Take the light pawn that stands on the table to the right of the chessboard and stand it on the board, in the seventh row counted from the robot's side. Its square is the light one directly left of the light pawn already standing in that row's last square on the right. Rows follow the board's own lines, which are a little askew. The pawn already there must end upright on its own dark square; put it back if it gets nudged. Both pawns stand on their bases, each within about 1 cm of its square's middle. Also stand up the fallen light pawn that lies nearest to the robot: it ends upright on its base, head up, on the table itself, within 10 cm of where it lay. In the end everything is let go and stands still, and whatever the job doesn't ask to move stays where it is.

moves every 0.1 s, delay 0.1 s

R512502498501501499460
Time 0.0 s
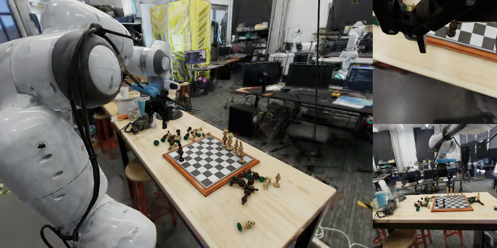C525 R468589428486598486424498565089e451511321

R523504496501501498460
R537506493502502497463
R547508491503502496474
R549508491504502496484
R550508490505502496494
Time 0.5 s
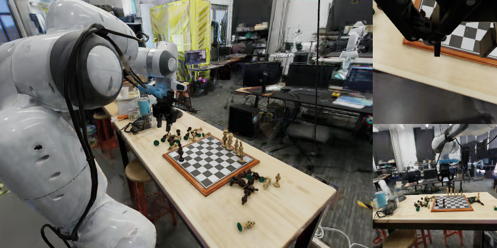C525 R477590426487598486426499567052e451511321

R549508490505501495500
R550508488505501495500
R535505490504500495500
R535504490504500495500
R538504490504501495500
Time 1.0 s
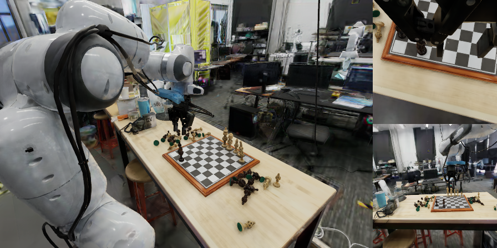C525 R494594423490599490428499570049e453510320

R545505489504501495500
R550506487504501495500
R552507487505501495500
R552508488505501494500
R537506492503501495500
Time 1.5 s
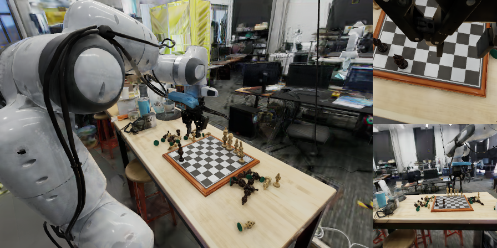C525 R509596419493600494430499572049e454510320

R536507493503500495500
R539507494503500495500
R546508493503501495500
R552509491503501495500
R554510491503501495500
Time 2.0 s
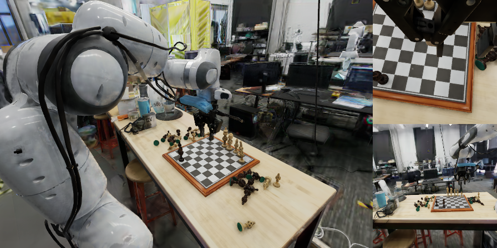C525 R525598415498600498433500574049e456511321

R554509492503501495500
R539506495503500496500
R539505496503500496500
R542504497503500496500
R549505495503501495500
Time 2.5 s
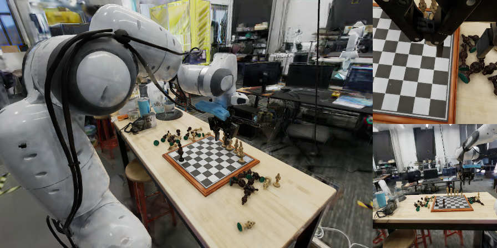C525 R538601412501600501435500576049e460511322

R540503497502501496500
R543504497502501496500
R545504497502500495500
R552504496502500495500
R541503497501500496500
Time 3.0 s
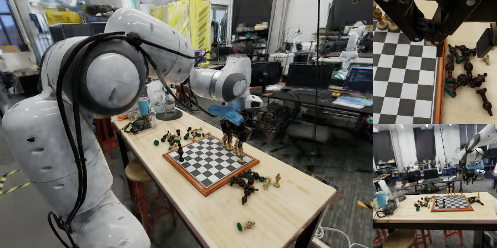C525 R553604409505600505437499578049e464512325

R543504496502500496500
R546504497502501495500
R552505496503501495500
R555507494503501495500
R557508494503501495500
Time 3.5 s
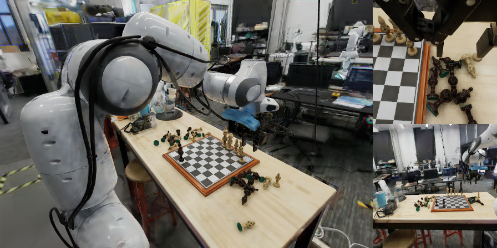C525 R566606406509599506439500580049e469513328

R556510496503501495500
R554514498504501496500
R551519499504502496500
R550523499504502496500
R543528500504502496500
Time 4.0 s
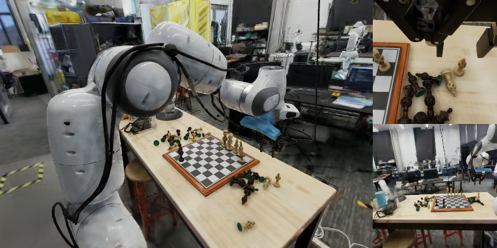C525 R585612401514599509443501582049e478516333

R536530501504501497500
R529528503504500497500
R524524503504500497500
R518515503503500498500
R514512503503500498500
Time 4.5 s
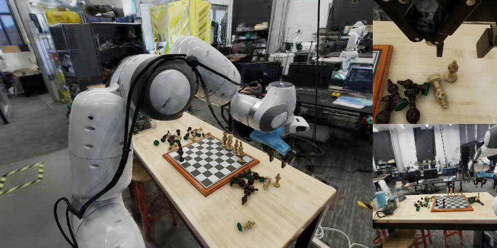C525 R593624400517598511444501583049e485520337

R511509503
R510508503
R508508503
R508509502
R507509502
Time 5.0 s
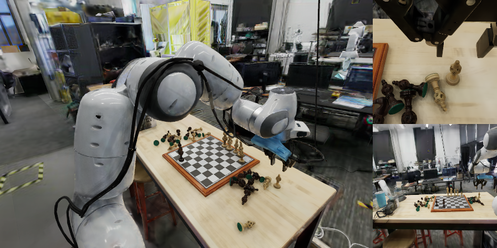C525 R595627400518598511445501583049e487521339

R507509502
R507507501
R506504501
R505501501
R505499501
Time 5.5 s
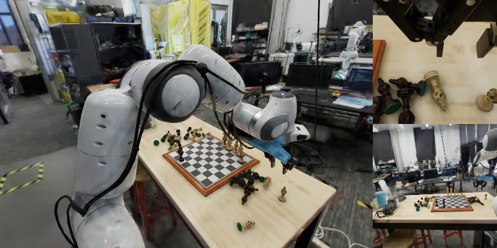C525 R595630400518598511445501583049e488522340

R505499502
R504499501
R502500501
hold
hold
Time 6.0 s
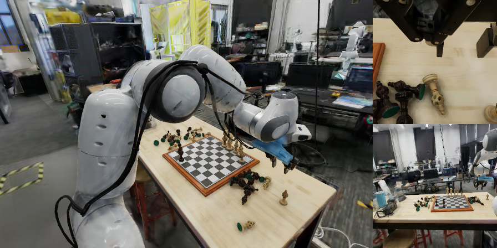C525 R597630400519597513444500583049e488522340

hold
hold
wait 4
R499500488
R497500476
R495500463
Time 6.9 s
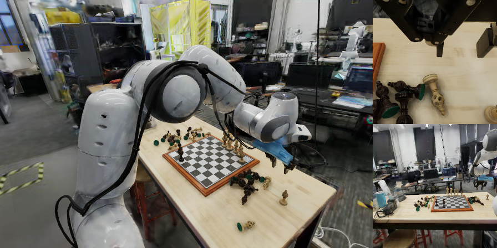C525 R597630400519597513444500583049e488522339

R491498453
R488495456
R486500457500499500500
R485506461
R486510467
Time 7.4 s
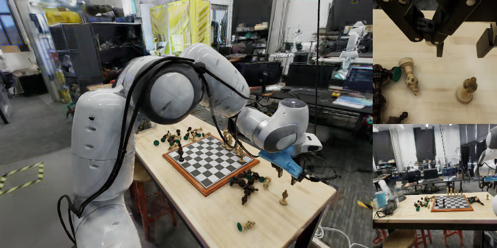C525 R597632386518597512444500583049e487520335

R488515477
R490515487
R492514494
R494513497
R497510498
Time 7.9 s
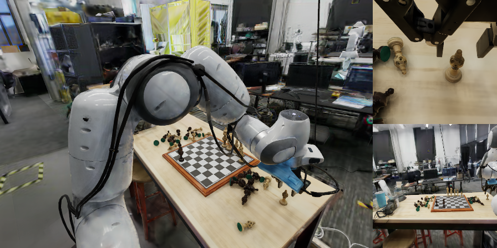C525 R594639379518597513444500583049e486519333

R498510499
R499509500
R499510500
R499510501
R498510501
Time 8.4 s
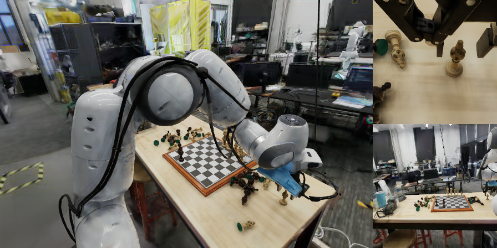C525 R594642378518597513444500583049e488520334

R498507501
R499504501
R499502500
hold
hold
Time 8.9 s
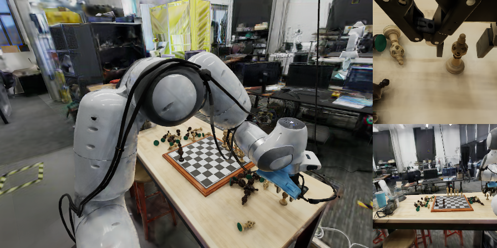C525 R594644378518597513444500583049e489521335

hold
R499500500500499500460
R499500500500499500460
R499499500500499500460
R499499500500500500465
R499499500500500500475
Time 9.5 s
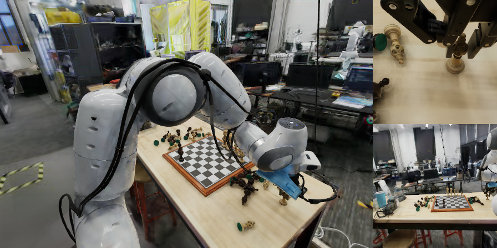C525 R594644378518597513443500582023e488521335

R499499500500500500479
R499488500500500500479
R499476500500500500479
R499456500
R498440500
R493429505
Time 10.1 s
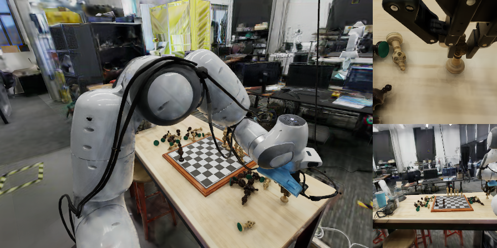C525 R594639379520597514443500582021e486519333

R488424510
R482440520497502502490
R478458528497502502490
R476474531497502502490
R476488534496503502490
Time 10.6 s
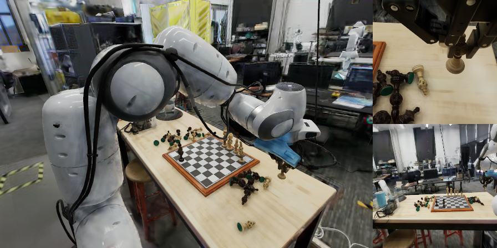C525 R589616389520597517441498581021e476515329

R477494535496503502490
R478495535496503502490
R479495536496503501490
R480495536496503501490
R481496536496503501490
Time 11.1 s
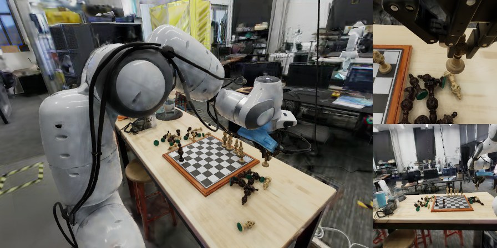C525 R580615403519597517441498580021e474514331

R482498536496503501490
R483499537496504501490
R484499537496504501490
R484499539496504501490
R485499539496503501490
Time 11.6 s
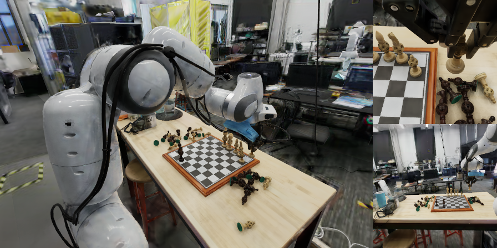C525 R570615421519597517441497581021e474515334

R485499539495503501490
R486500539495503500490
R486500540495504500490
R486501540496504500490
R491511535496504500490
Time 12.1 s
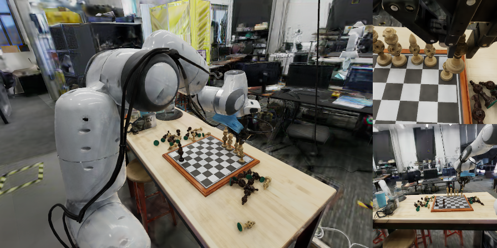C525 R561615437518597517440497580021e475517340

R497518528496504500490
R502523521496504500490
R506522517496504499490
R508514512497503498490
R510512510498503498490
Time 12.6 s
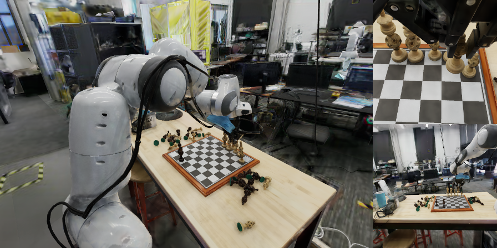C525 R558622445516598515441497581021e478520346

R510510507498503498490
R511510505498503498490
R511509505498503498490
R511509504498503497490
R511509504498503497490
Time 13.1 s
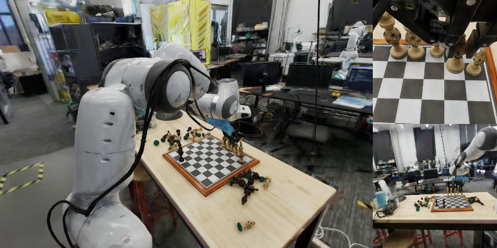C525 R558626446516598515441498581021e480522348

R510509504498503497490
R510507503499503498490
R509504503499503498490
R509502502499503498490
R508500502498503498490
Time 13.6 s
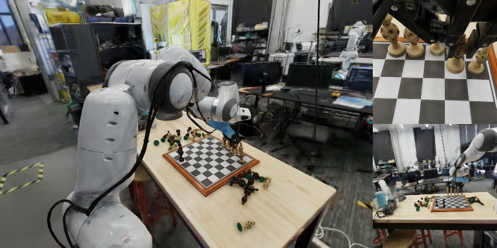C525 R559629447516598515441498581021e481523350

R508499502498503498490
R508499502498503498490
R508499501498503498490
R507500501498503498490
R505501500
R503501499
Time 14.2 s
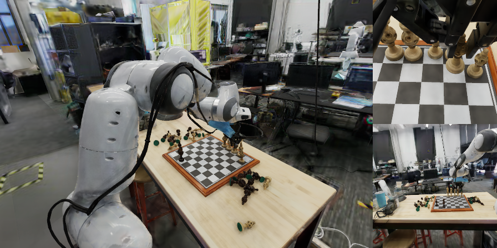C525 R561629447518597514442499582021e481523350

hold
R499499498
R498499498
R498499498
R499499498
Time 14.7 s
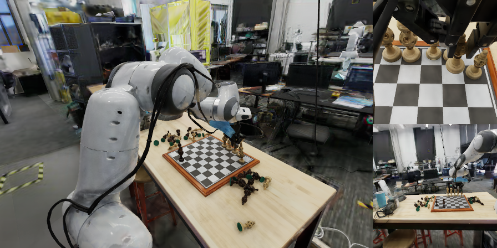C525 R561629448519597512443500582021e482524351

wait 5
R500507501
R501514502
R502516502
R503519503
R504519504
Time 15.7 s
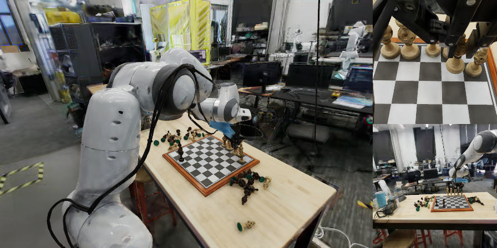C525 R561631447518598511443501582021e482524352

R505517506
R506515507
R506514508503500499490
R506514508503500499490
R506514508503500499490
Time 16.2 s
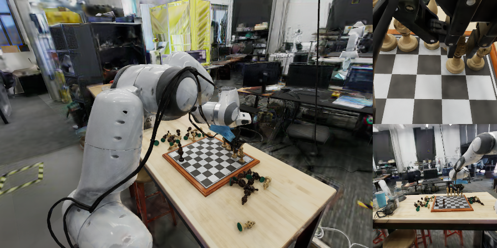C525 R561636447517598510443502582021e484526353

R506512508503500499490
R506509508503500499490
R506506508503500499490
R506504507503500499490
R506503507503500499490
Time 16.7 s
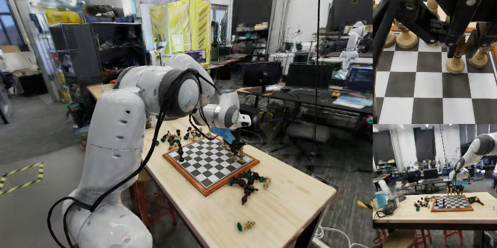C525 R561638447517598510443501582021e484527354

R505504507503500499490
R504504506
R503504504
R502502502
hold
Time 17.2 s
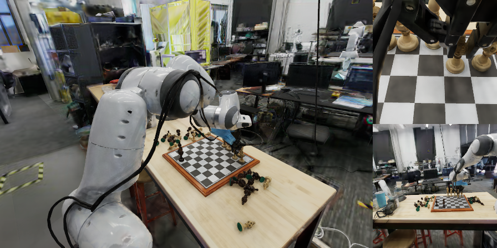C525 R563639448519598512443500582021e485527355

hold
hold
hold
hold
hold
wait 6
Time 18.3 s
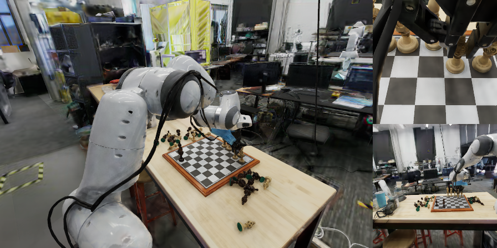C525 R563639449518597513443500582021e485528355

hold
R499500499500499500514
R499500499500499500508
R499500499500499500508
hold
R498487497
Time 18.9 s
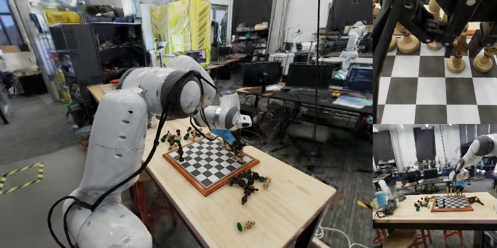C525 R563639449518598513443500582029e485527355

R496476496
R492455491499500501500
R488438486498501502500
R489441471495502507500
R491452459493503511500
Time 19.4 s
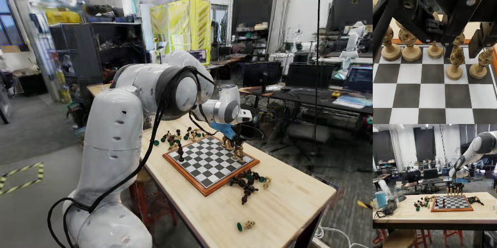C525 R562630448517598513443499582029e483525352

R495466452492503513500
R500482449492504514500
R502491449492504514500
R502496449492504514500
R501496462493503510500
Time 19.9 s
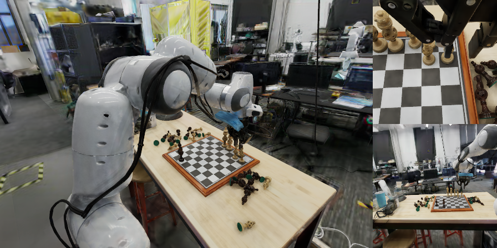C525 R561621431502600505448497585029e481520344

R501495462493503510500
R500494460493503512500
R501494454492503513500
R503493463494503510500
R504494462494503510500
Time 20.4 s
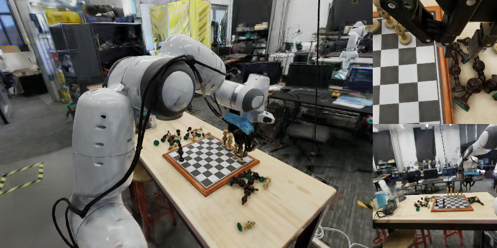C525 R561621416487599498451496587029e483520342

R503495460493503512500
R504496455492504514500
R505496466494503511500
R507497465494504511500
R506498462493504512500
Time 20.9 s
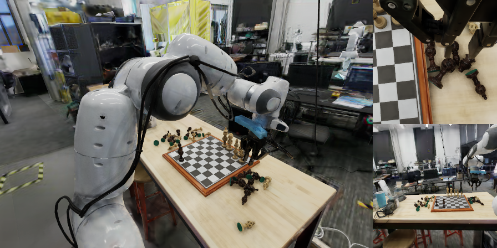C525 R562621402474596492455495589029e486521340

R506497456491504513500
R506497466493503510500
R507497465493503511500
R506497462492504512500
R506496456491504513500
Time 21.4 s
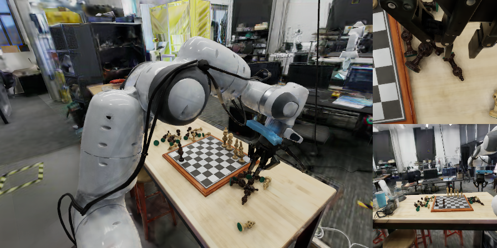C525 R563622386459590487459495591029e491524340

R507496465493504510500
R507500464493504511500
R504504462492504512500
R503507457491504514500
R504505467492503510500
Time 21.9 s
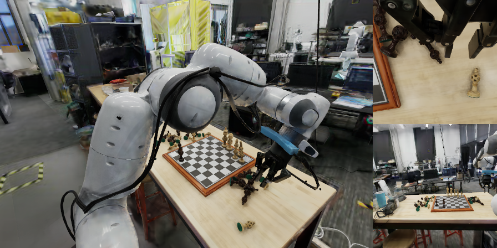C525 R564624372445582483464495593029e498527339

R502512471492503510500
R500515475491503510500
R498517476491503510500
R499516478491502509500
R500510482493502507500
